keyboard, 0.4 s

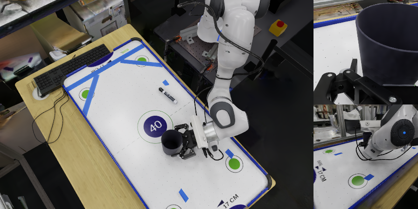R 55 1082 351, -89 42 -17, -19 0 98, 88. Camera 1210, 0 89 46, 100 0 0

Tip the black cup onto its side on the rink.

> a1 x40
